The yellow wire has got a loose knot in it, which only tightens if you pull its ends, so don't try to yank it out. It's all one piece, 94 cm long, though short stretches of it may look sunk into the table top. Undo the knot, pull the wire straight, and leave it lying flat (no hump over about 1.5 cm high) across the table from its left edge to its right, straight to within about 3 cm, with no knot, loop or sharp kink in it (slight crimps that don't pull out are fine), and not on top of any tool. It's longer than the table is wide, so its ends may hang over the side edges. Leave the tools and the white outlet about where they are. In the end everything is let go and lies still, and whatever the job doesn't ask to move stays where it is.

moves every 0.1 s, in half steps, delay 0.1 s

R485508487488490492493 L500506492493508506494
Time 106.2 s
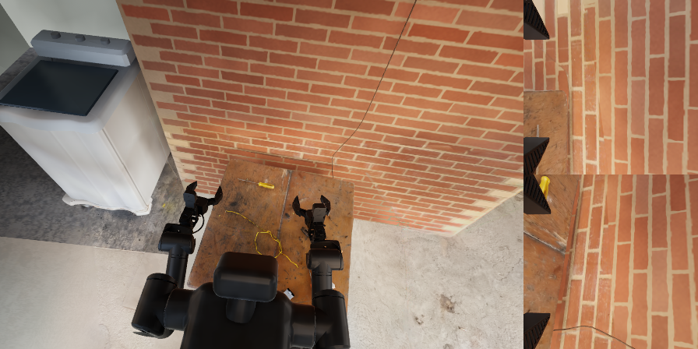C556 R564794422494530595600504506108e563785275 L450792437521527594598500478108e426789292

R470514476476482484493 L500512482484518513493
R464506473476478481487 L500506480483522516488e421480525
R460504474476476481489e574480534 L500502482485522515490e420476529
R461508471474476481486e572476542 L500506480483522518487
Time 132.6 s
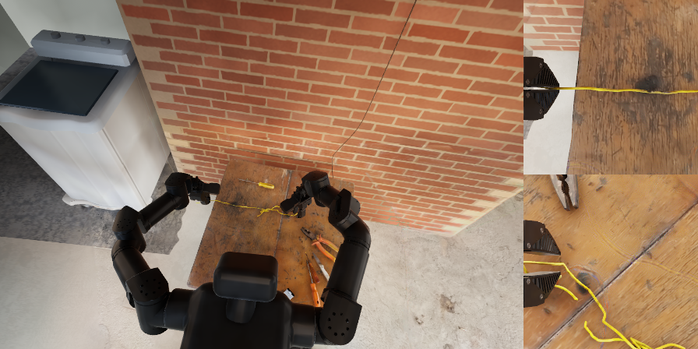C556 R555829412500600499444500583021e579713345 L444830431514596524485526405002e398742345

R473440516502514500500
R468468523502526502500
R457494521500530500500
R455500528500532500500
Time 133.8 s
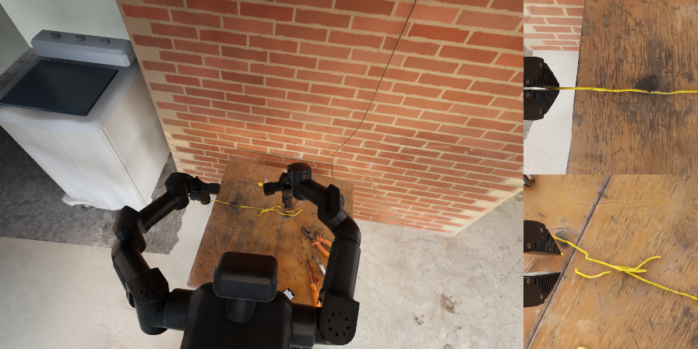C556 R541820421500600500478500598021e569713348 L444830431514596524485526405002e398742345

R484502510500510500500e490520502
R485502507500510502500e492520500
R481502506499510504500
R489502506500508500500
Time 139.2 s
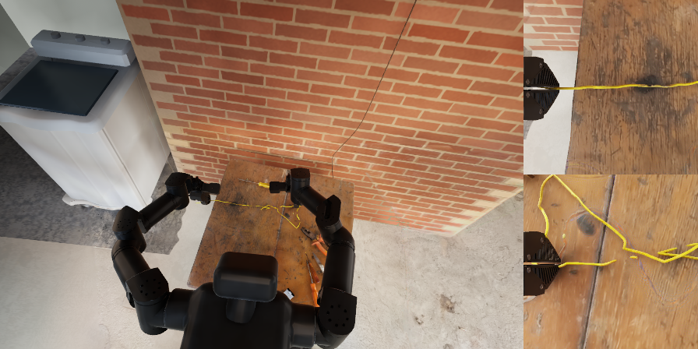C556 R555830424511599499504500600002e567728347 L444830431514596524485526405002e398742345

R527498501
R521496502500504500500e513508495
R519496502e509510496
R514502499
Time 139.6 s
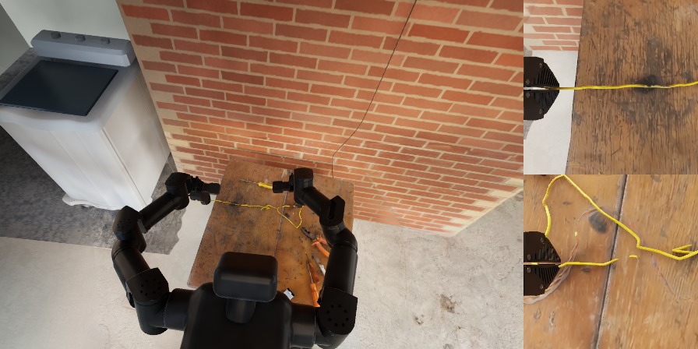C556 R559829424512599500505500600002e570728346 L444830431514596524485526405002e398742345

R518502498
R515500501
R509498502
R504498501
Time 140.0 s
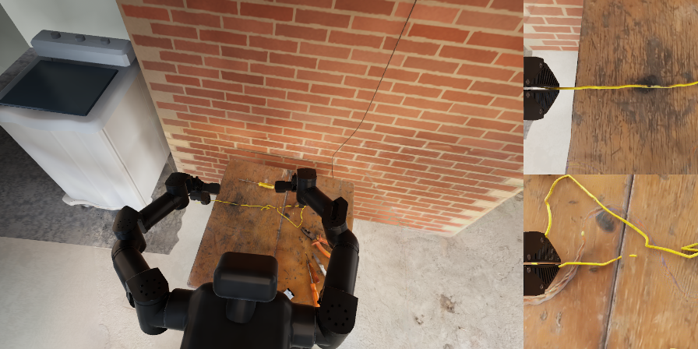C556 R562829424511599499506500600002e571729346 L444830431514596524485526405002e398742345

hold
hold
R506478499502518502500 L498502500502500498499
R511458496503534505500 L494504501
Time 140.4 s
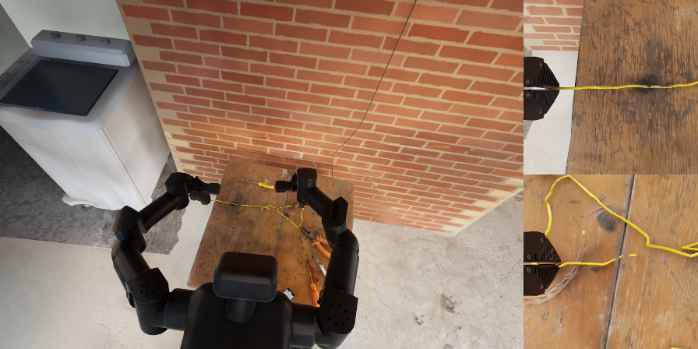C556 R563829423511599499511500599002e572727346 L444829432514596524485526405002e398742345

R510442500504538507500 L494508499499500496499
R511440502504538507500 L496510499499502496499
R508442500504538507500 L494510501501500496499
R508442500504538507500 L496508501501500496499
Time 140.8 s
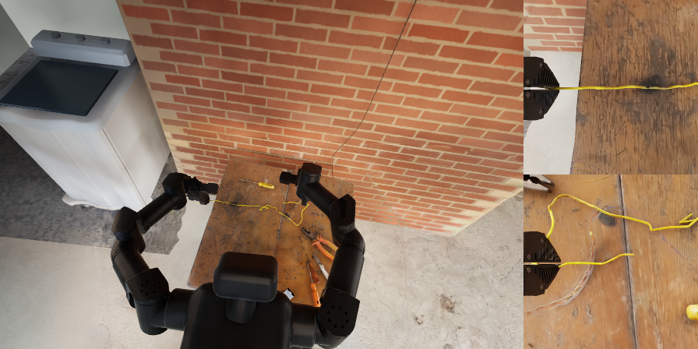C556 R565820422507600498535500594002e576723345 L442830432516596524485527405002e397742344

R512446500506538507500 L494510499501500496499
R514448497506538509500 L494510501501500496499
R517462494504538507500 L494510499499500496499
R518472496503538504500 L496510501499502494499
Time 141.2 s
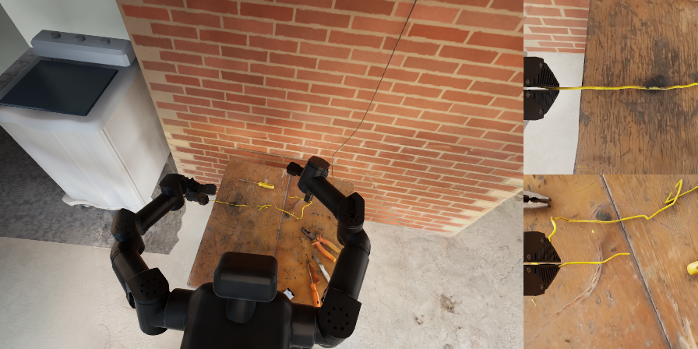C556 R568810421502600499559500581002e579719345 L441832432519595525486528405002e397743344

R517484492500538502500 L498510502
R516490490500540502500 L498512500501500496499
R518496488500540502500 L504510499501500494499
R518500488500540502500 L502512498
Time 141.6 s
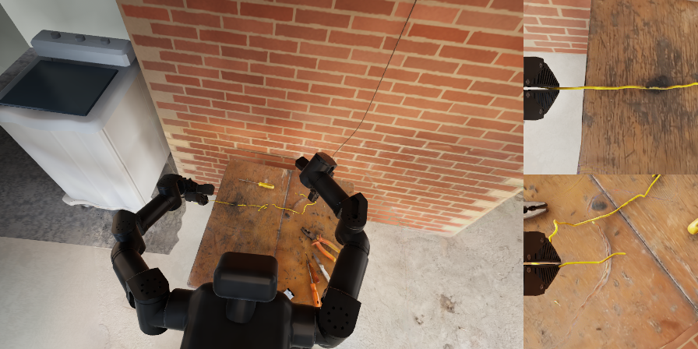C556 R572807419501600500579499561002e578719345 L441834432522594525486528405002e397744344

R520502488498538502500 L498512502501500496499
R518502486498538502500 L504512501501502494499
R520500488500540502500 L502512500501500494499
R518500486501540504500 L502512500501500494499
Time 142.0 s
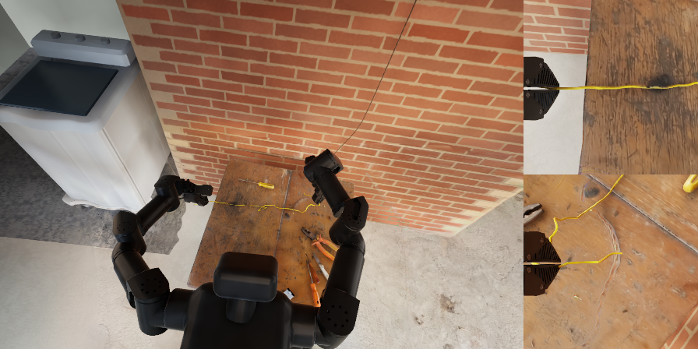C556 R578807417502600500593498537002e575720346 L440835433525593525487529405002e397745343

R518502486499540504500 L504512499
R526496488500540500500 L502512502501500496499
R523494491500540500500 L504510501501500494499
R524494489500542502500 L502512500501500494499
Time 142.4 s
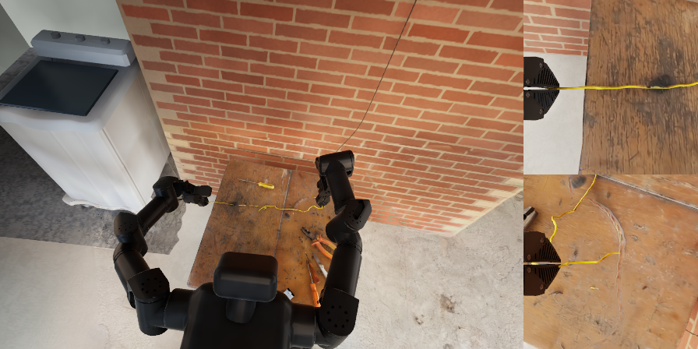C556 R582807414501600499600499510002e573718347 L440837433528592526488530405002e398746343

R518496490500540502500 L502512500501500494499
R516496489501540504500 L504512499
R518496490500540502500e475470507 L502512502501502496499
R520496490502540502500e488472502 L504512501501502494499
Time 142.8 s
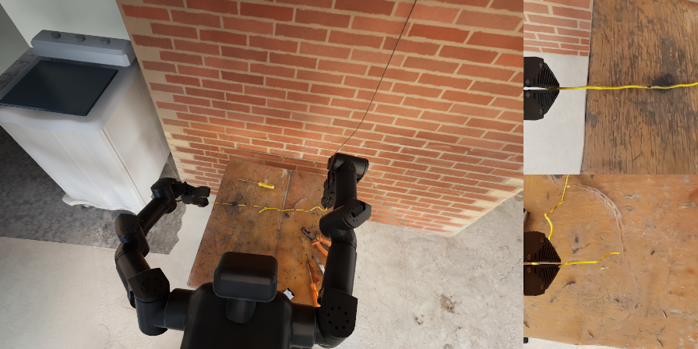C556 R588807411501600499598499481002e568713348 L440839433531591526488531406002e400747343

R520496490501540504500 L500510500
R520496490500540502500e516482497 L500508500
R524498489501542504500e508480498 L504504499
R530498486500540502500 L504502499
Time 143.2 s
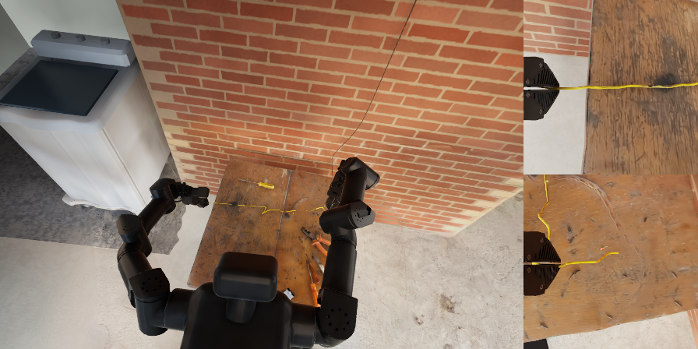C556 R593807409501600499587499451002e568708348 L440841434533591526489531406002e401748344

R528496488500540502500 L504502499
R530496486500540500500 L504500499
R526496488502540502500 L504500499
R528496488500540502500
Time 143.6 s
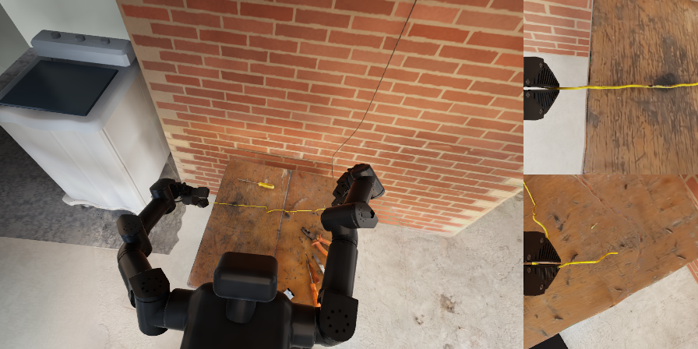C556 R599807407500600500572499431002e569705348 L440841434533591526489531406002e401748344

R527496490500540502500e519474492
R529498490500540502500
R524496489500540502500
R526496488502538502500
